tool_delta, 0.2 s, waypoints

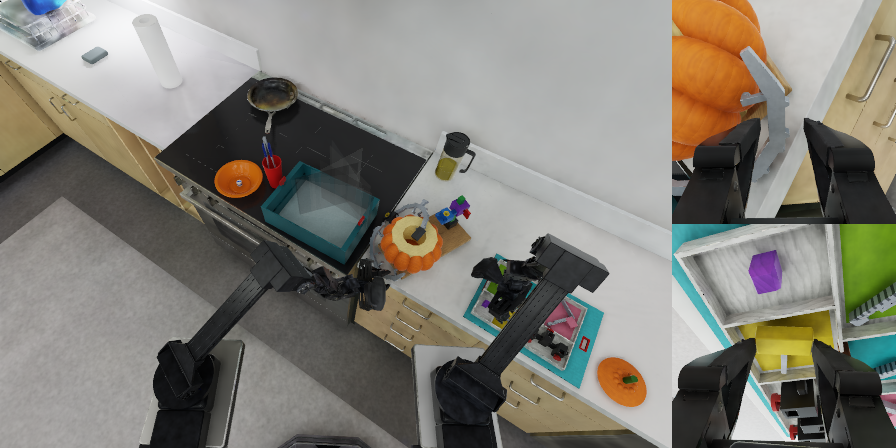R 511 1054 317, 15 97 -20, 77 0 63, 44. L 167 1043 426, 79 51 34, -1 56 -83, 34. Camera 1082, 1 86 51, 100 -1 0

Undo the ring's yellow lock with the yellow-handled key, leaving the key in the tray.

R500500505500500500456 L502498509501500501499
